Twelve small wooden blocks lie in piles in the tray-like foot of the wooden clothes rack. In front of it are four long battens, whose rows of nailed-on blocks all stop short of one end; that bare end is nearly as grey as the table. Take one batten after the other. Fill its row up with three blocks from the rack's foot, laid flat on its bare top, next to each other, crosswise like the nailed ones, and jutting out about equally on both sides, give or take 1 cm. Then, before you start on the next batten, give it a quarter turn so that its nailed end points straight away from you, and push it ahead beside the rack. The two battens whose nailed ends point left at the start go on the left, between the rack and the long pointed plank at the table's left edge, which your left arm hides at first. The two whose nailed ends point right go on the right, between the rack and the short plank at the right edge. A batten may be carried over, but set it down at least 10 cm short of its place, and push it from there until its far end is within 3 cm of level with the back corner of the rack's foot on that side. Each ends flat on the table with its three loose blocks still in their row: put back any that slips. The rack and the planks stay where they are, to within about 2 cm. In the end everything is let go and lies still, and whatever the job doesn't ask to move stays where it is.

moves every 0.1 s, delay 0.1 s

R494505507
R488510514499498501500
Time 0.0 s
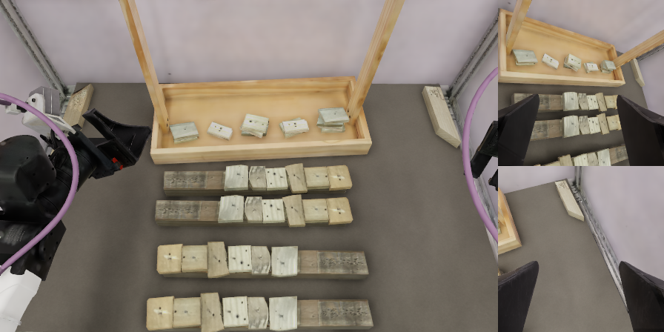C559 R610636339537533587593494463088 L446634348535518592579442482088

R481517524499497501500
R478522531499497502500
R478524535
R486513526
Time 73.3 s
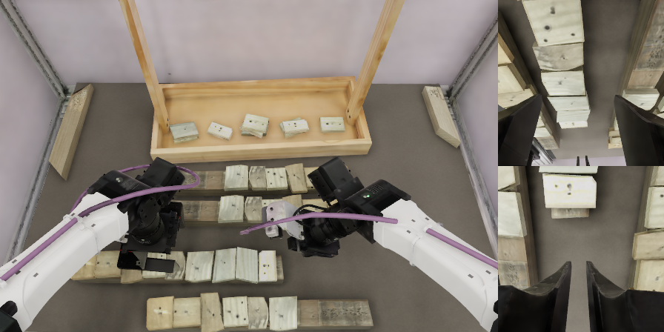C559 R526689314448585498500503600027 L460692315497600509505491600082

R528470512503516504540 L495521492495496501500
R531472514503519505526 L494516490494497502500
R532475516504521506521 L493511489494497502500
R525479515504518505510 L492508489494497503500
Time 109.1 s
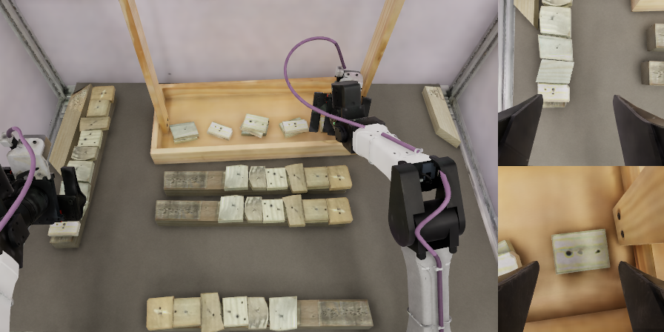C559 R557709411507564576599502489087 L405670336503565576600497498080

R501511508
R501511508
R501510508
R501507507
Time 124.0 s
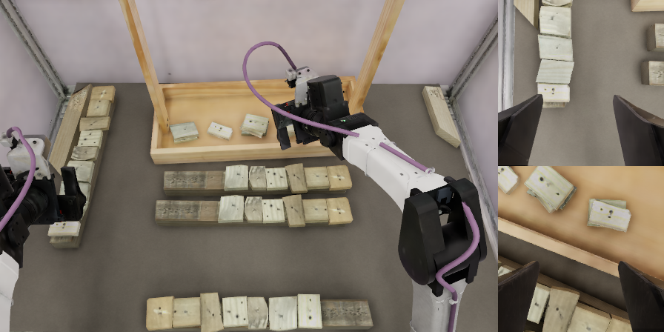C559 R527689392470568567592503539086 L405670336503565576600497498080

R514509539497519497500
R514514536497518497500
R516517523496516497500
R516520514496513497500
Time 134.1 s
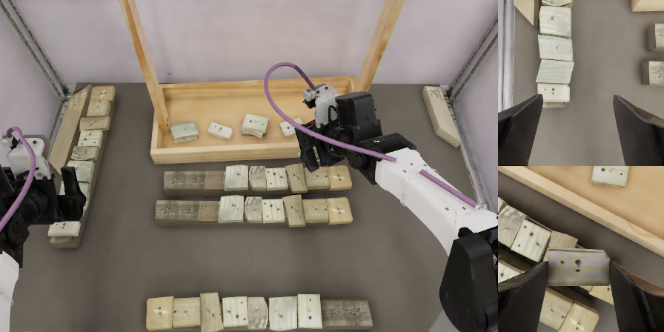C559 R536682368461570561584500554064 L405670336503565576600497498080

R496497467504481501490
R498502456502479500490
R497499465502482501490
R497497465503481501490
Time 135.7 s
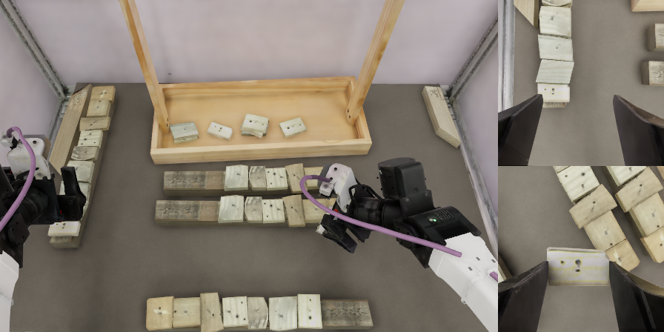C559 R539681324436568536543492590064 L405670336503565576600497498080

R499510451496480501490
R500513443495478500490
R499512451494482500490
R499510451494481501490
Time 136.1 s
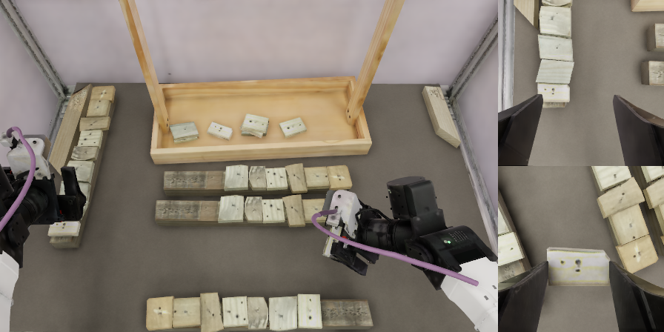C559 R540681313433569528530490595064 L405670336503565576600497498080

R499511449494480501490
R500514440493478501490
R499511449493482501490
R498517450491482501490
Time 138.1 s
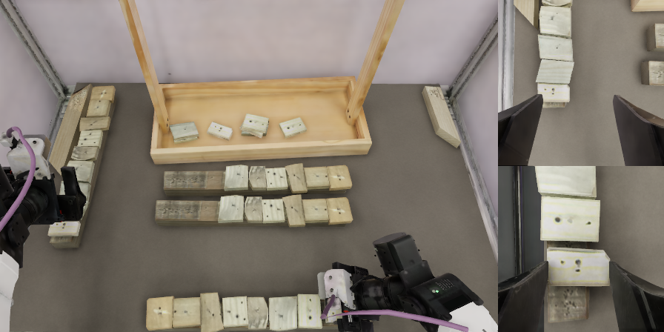C559 R539702289430571503498494600064 L405670336503565576600497498080

R497507491494499501490
R498507491494499501490
R498507490494499501490
R498507490494499501490
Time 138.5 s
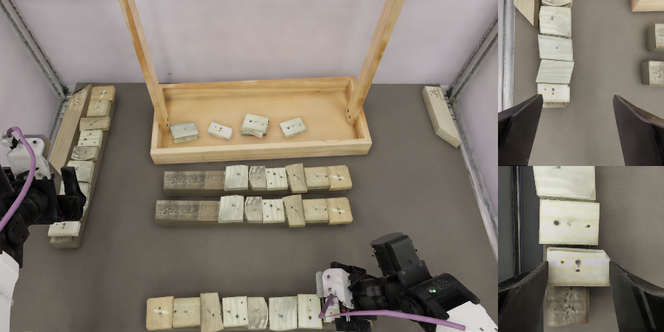C559 R538702289430571503499495600064 L405670336503565576600497498080

R498506490494498501490
R497502493496498501490
R497500494497498501490
R497499496
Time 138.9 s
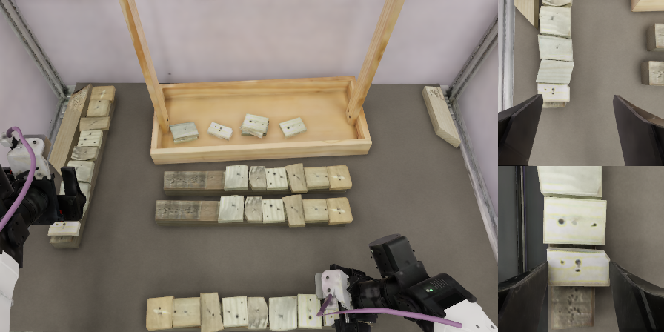C559 R538704287430572499498500600064 L405670336503565576600497498080

R498498498
R499498499
hold
hold
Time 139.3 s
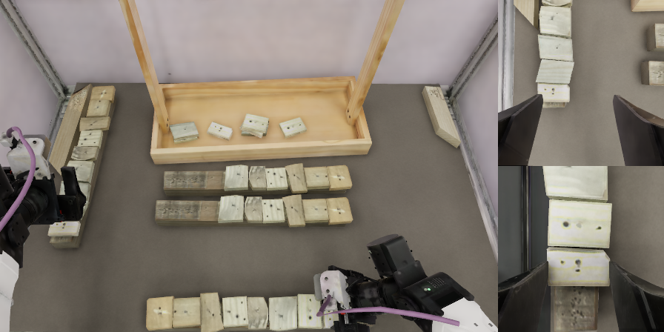C559 R537704287430571498497500600064 L405670336503565576600497498080

hold
hold
hold
R501500500500500500522
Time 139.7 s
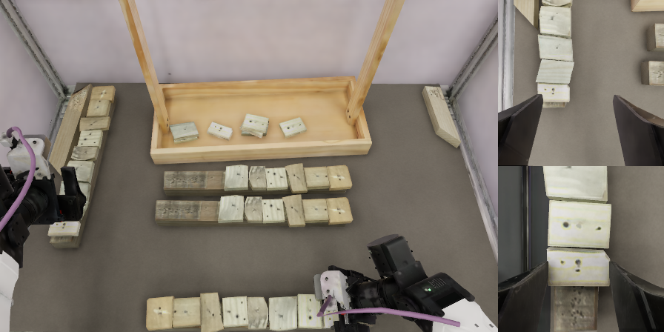C559 R537704287429571498497500600064 L405670336503565576600497498080

R501500500500500500522
R501500500500500500521
hold
hold
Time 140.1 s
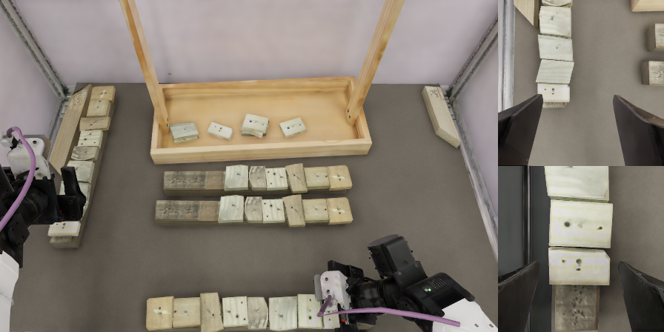C559 R538704286430571498497501600085 L405670336503565576600497498080

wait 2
R499498502502500501500
R499496502503500501500
R499489501502500501500
R500484500499500500500
R500469506498502499500
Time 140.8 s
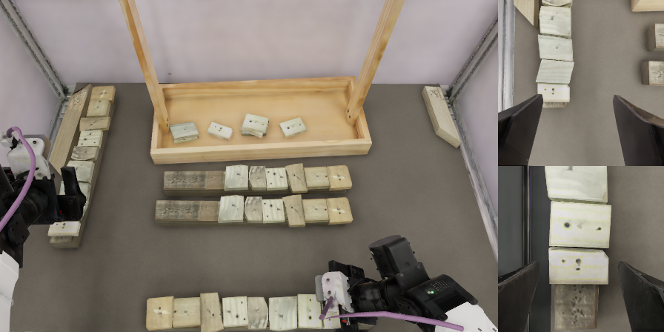C559 R538702286429570499497499600085 L405670336503565576600497498080

R499455514499504499500
R497461527499508499500
R498476535497512499500
R500492541495516497500
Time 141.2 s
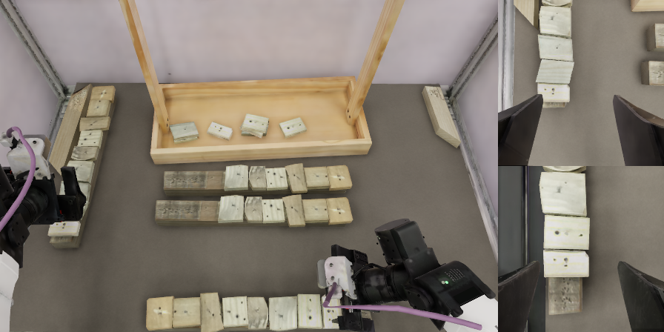C559 R536690292428569503500496600085 L405670336503565576600497498080

R501499534496514497500
R498496542501514498500
R498493549504515499500
R497494559504518498500
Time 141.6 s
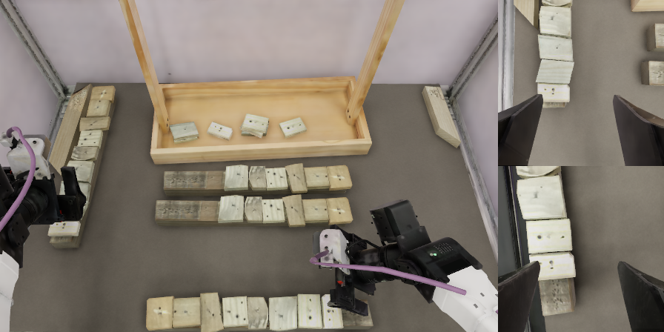C559 R536690300429571504511504599085 L405670336503565576600497498080

R498497552504516498500
R498496553505516498500
R499495555505517498500
R498495562505519498500
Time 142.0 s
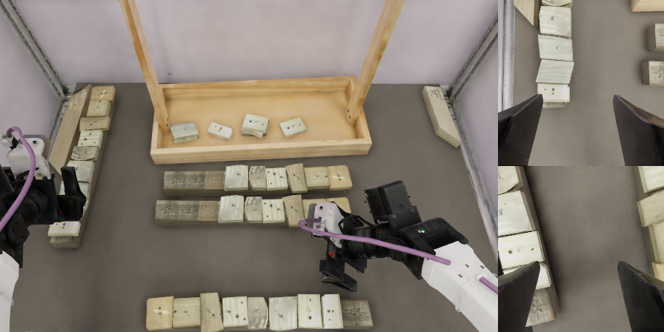C559 R534690311431571512523505597085 L405670336503565576600497498080

R499496554505517498500
R499496554505517498500
R500494556505518498500
R499494563505520498500
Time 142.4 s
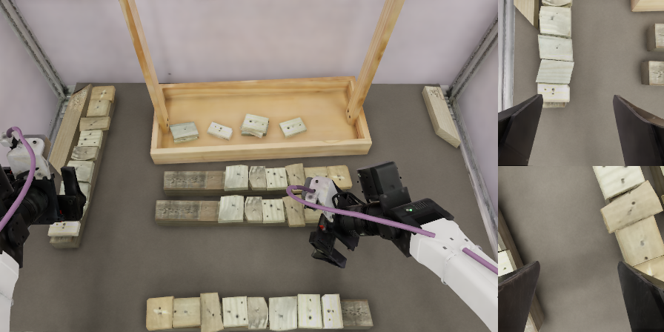C559 R533690325434572521536506593085 L405670336503565576600497498080

R501495555505517498500
R501496554505518499500
R501495555505518499500
R500494562505520498500
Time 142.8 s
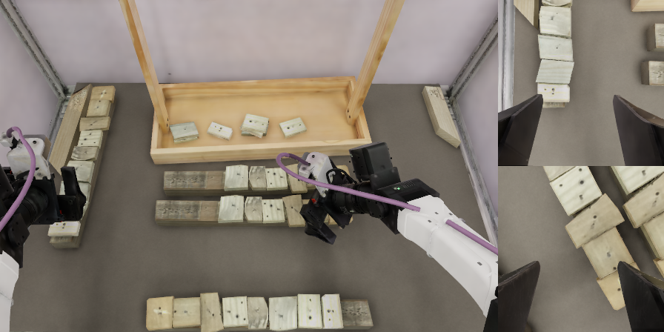C559 R532691336438573528546506588085 L405670336503565576600497498080

R501494555505517498500
R502494555505518498500
R502494555505519498500
R501494561505520498500
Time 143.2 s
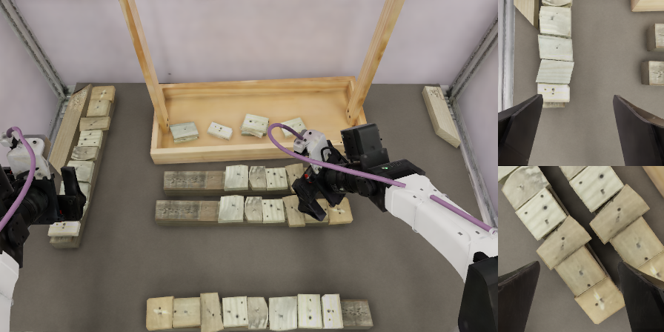C559 R531691349443574535557505582085 L405670336503565576600497498080

R502495553505518499500
R502496552504518499500
R502495553504519498500
R502494561505521498500
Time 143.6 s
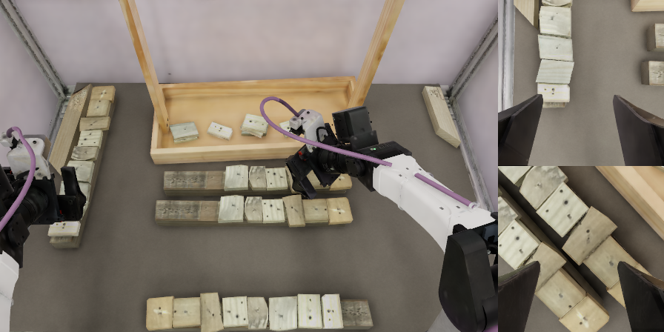C559 R530691362448574542567505574085 L405670336503565576600497498080

R503496549504518498500
R505499545503518498500
R504498547502518498500
R503496550503518498500
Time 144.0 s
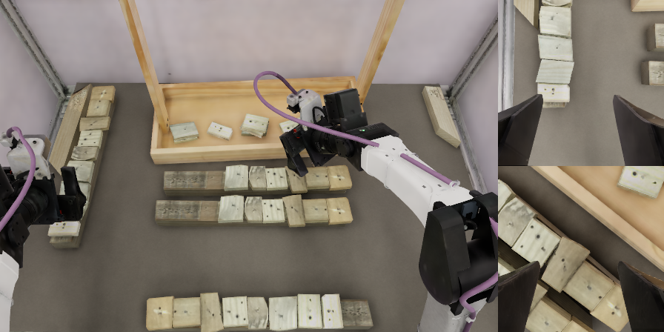C559 R529690375454574550576504564085 L405670336503565576600497498080

R503498552502519498500
R505501550501520497500
R506500540501517497500
R507502539501517497500
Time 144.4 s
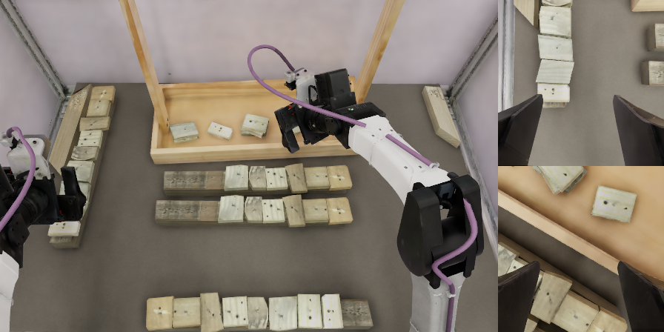C559 R528690390461573556584503554085 L405670336503565576600497498080

R507505538500518497500
R505508544501518498500
R505514542501517498500
R507516528500514497500
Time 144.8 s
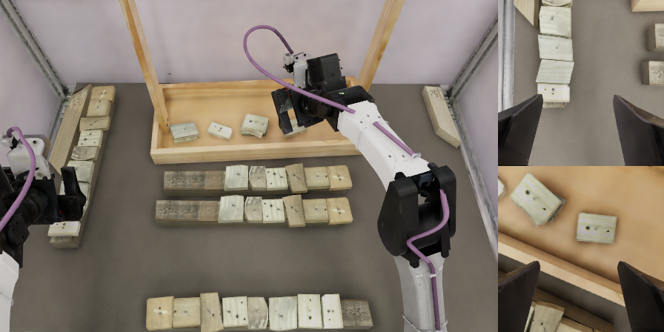C559 R527691403469573561590503543085 L405670336503565576600497498080

R509518519500511497500
R509515515501509497500
R507512516503507498500
R506511518504507498500
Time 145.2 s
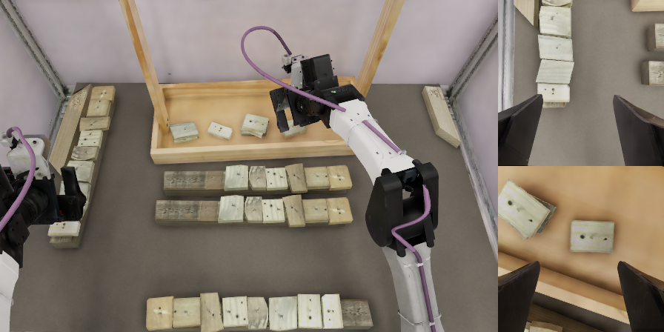C559 R527697405472576559592504538085 L405670336503565576600497498080

R506509516504506498500
R506506517505506498500
R506503517506506499500
R505502518507506499500
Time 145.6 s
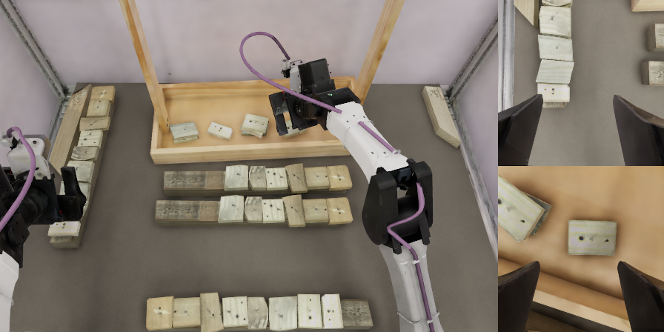C559 R527702405473577557592504538085 L405670336503565576600497498080

R505503519507505499500
R505505518506505499500
R506506516505505498500
R505504515505505498500
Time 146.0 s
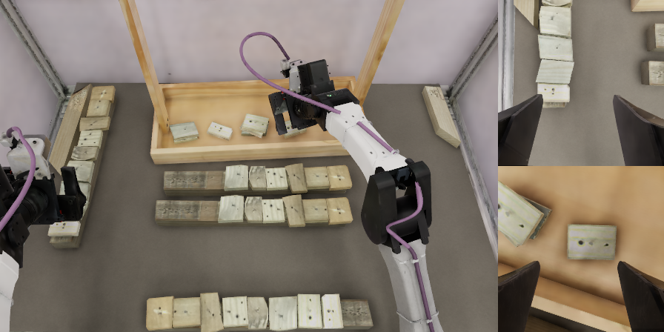C559 R527704406473577558593504538085 L405670336503565576600497498080

R505498515506505498500
R505494515507505499500
R505493516507505499500
R505493516507505499500
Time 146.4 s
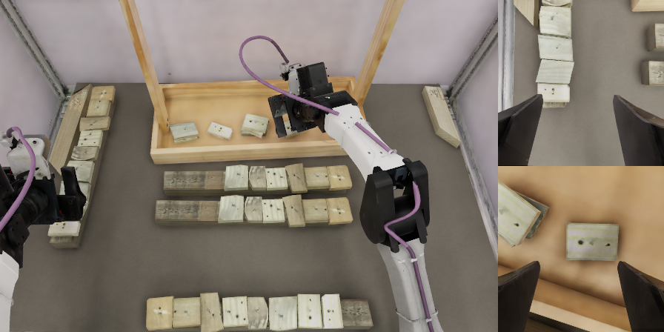C559 R527705407473577558593504538085 L405670336503565576600497498080

R504494513506504499500
R503496510504503499500
R502499506502502500500
R501501502
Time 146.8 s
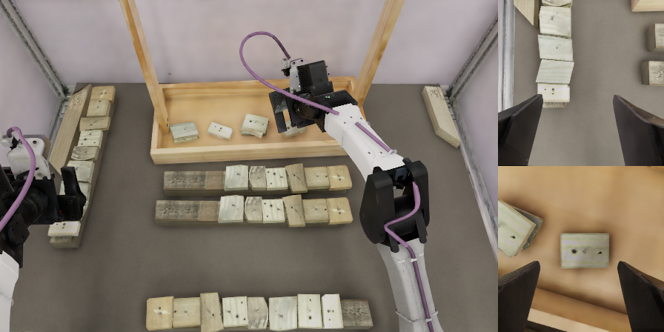C559 R528703410476574563594501534085 L405670336503565576600497498080

R501502499
R501502498
R501502498
R501503498
R501503498
R500502497
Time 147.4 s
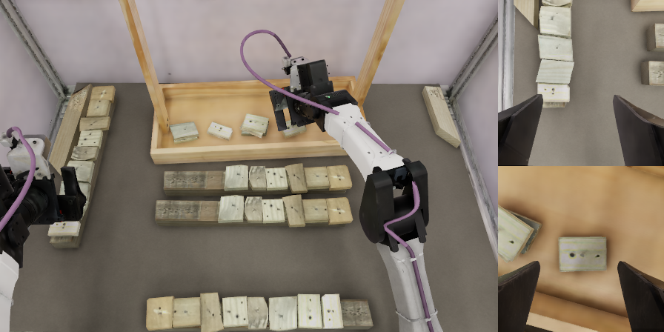C559 R528703411476573564594501534085 L405670336503565576600497498080

R500502497
R500502497
R500502497
R500502497
R500503498
R500501498
hold
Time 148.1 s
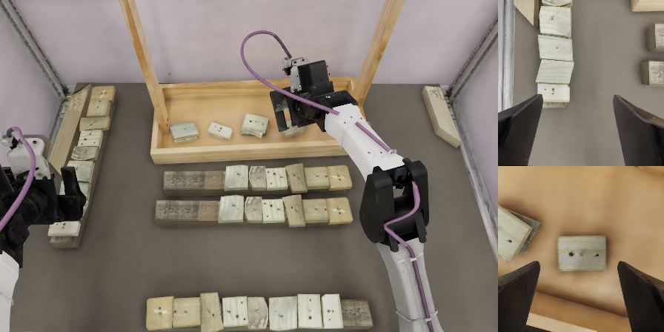C559 R529703411476574563594501534085 L405670336503565576600497498080

hold
R500505502500499499500
R499509506500498499500
R499515508
R499517509500497500500
R500514507
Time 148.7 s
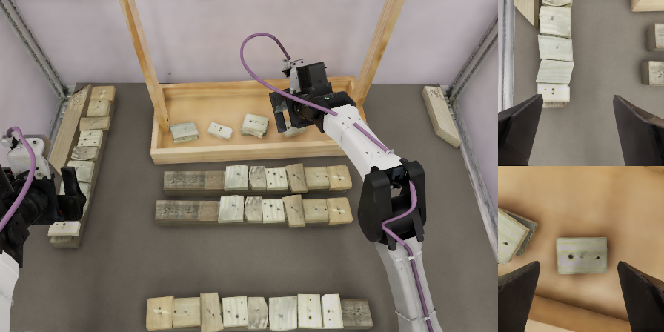C559 R529708411477575561594501534085 L405670336503565576600497498080

R499506508502497500500
R498499509504498501500
R497498509505498501500
R496499509505498501500
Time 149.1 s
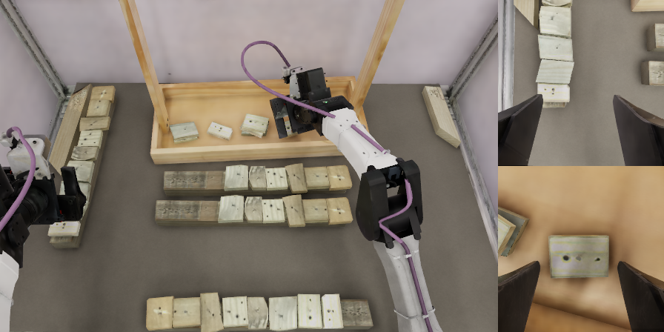C559 R529712411477577560594502534085 L405670336503565576600497498080

R497503507504498501500
R497506506503498500500
R497505506503498500500
R497503506503498500500
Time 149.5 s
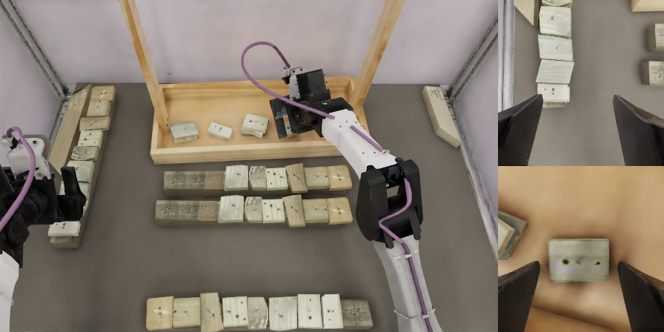C559 R529713411477576561594502534085 L405670336503565576600497498080

R498502505503498500500
R498502505503498500500
R498502504502498500500
R498499505502498500500
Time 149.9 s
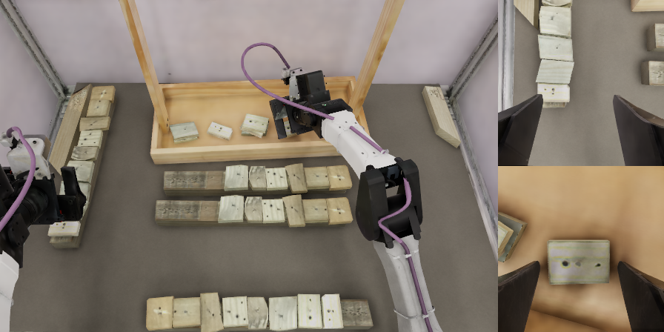C559 R529713412477575561594501534085 L405670336503565576600497498080

R498499505502498500500
R498498504
R498496504
R499496503
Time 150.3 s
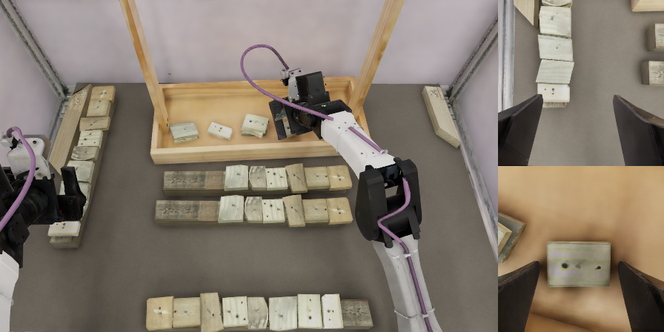C559 R529714412476575561593501536085 L405670336503565576600497498080

R499496503
R499496502
R500497501
hold
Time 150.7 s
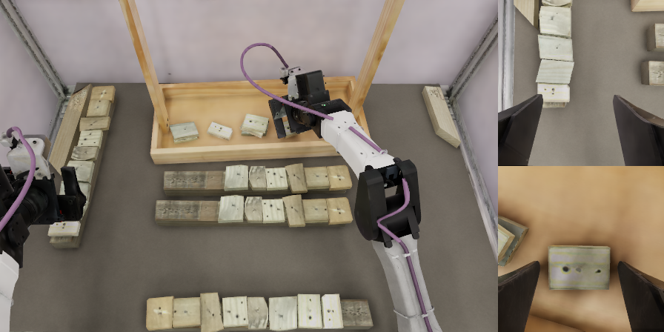C559 R528713413475574563593501536085 L405670336503565576600497498080

hold
hold
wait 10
R500501499500500500460
R500500499500500500460
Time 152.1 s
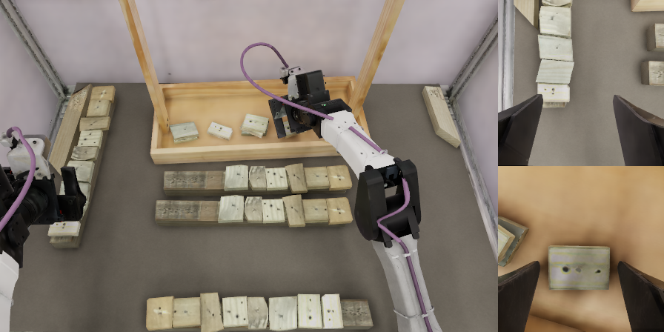C559 R528714413475574562593501536075 L405670336503565576600497498080

R500499500500500500460
R500498500500500500460
R500498500500500500460
R500498500500500500460
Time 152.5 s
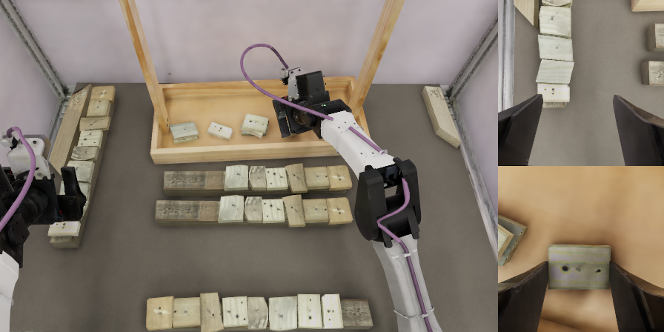C559 R528714413475574562593501536064 L405670336503565576600497498080

R500480502503500501490
R499463505507500502490
R499455503506500502490
R499448502506500502490
R499432500507500502490
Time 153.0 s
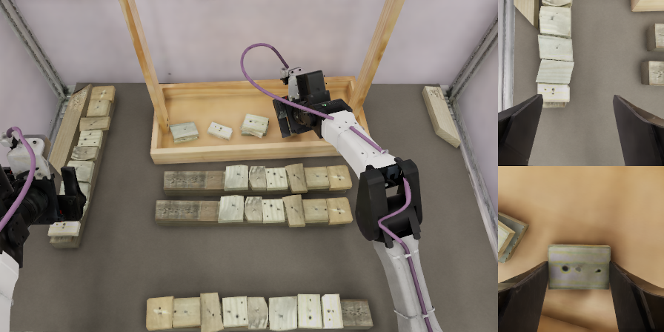C559 R529711412475575562593501536064 L405670336503565576600497498080

R499421497506500502490
R498429499507500502490
R499425492507498502490
R501428482505497502490
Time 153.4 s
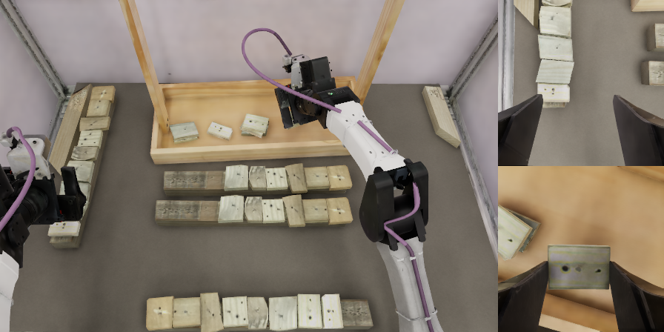C559 R529697411475573564593501536064 L405670336503565576600497498080

R504439471503494501490
R505449464503491500490
R505465460503488500490
R504474461504486500490
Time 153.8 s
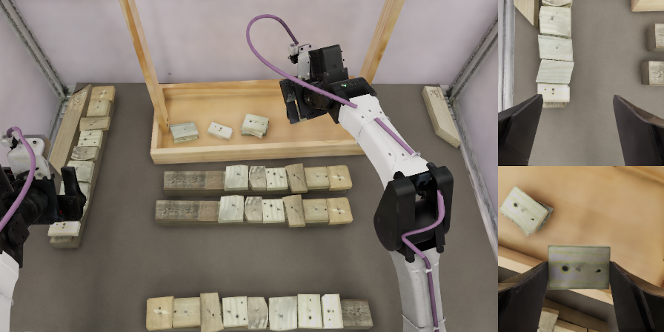C559 R531686402472574562592501540064 L405670336503565576600497498080

R504480464506485501490
R504482465507484501490
R501480479509488502490
R500478480509487502490
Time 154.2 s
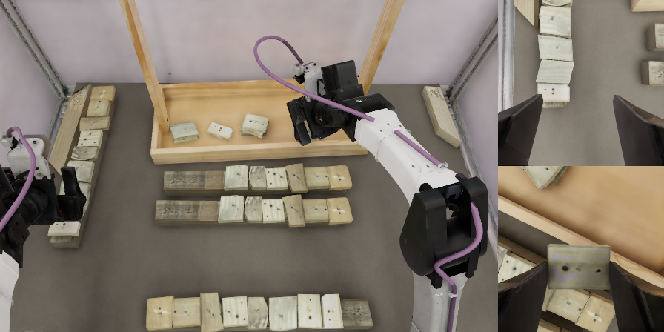C559 R534686385465576554586502552064 L405670336503565576600497498080

R500478478510486502490
R502483474508486502490
R503484468507485502490
R503482468508484502490
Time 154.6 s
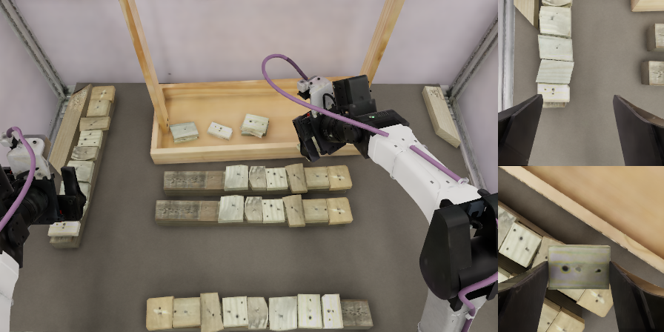C559 R536685376459575552580502560064 L405670336503565576600497498080

R503485463508483502490
R500486475507486501490
R500486475507485502490
R500488473506485501490
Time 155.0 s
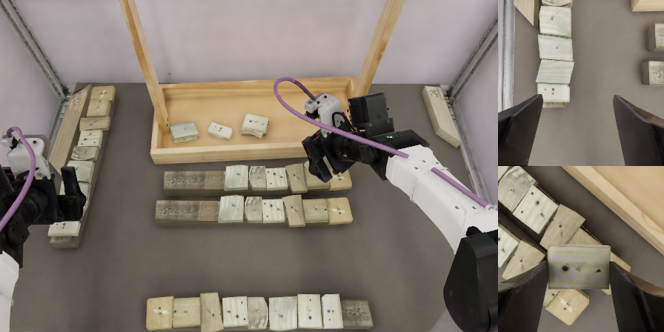C559 R538683365453574549572500569064 L405670336503565576600497498080

R504495460504483501490
R502492468504486501490
R502491467504485501490
R502494465503484501490
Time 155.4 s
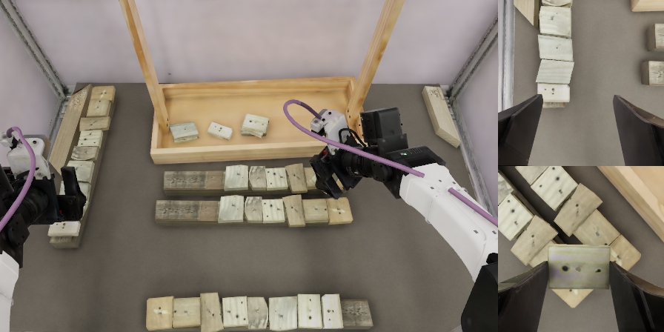C559 R540682355448572545564498577064 L405670336503565576600497498080

R504500455501483500490
R503499463501486500490
R502497462501485501490
R503498461501484501490
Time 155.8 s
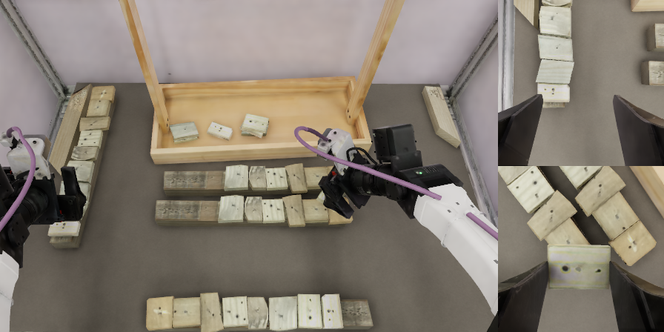C559 R542682343444573539554496584064 L405670336503565576600497498080

R505502452500483500490
R503501460500485500490
R502500459500484501490
R502501458499484501490
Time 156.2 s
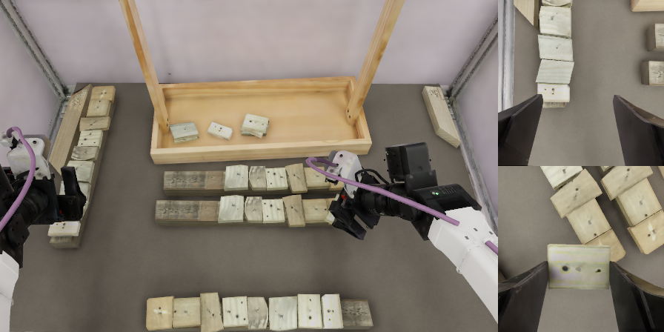C559 R544682332440573534544494590064 L405670336503565576600497498080

R505505451498483501490
R502504458498485501490
R502503457498484501490
R502503455498484501490
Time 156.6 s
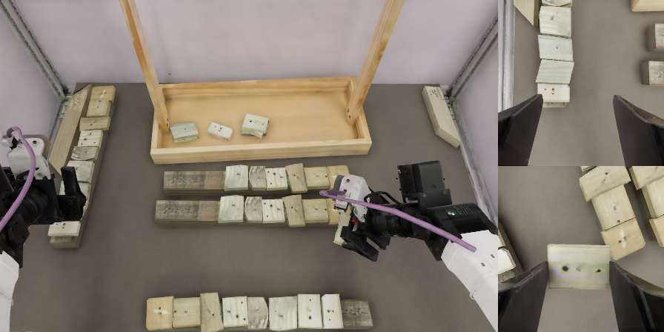C559 R547683322438573528534493594064 L405670336503565576600497498080

R504505448497482501490
R503504456497485501490
R502503455497484501490
R502506453496484501490
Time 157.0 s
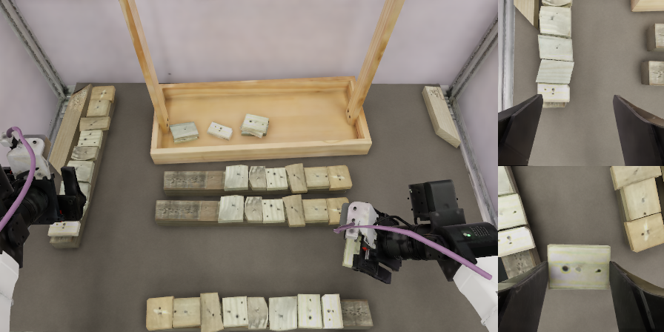C559 R549683309436574521521491597064 L405670336503565576600497498080

R504507446495483501490
R502505454495486502490
R500512456493485502490
R498522456491483502490
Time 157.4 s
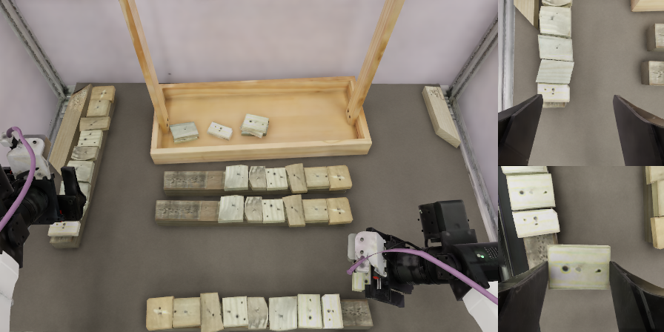C559 R552684299436575515511490599064 L405670336503565576600497498080

R497521463491486502490
R497524472493490503490
R497522483496493504490
R496521487496496504490
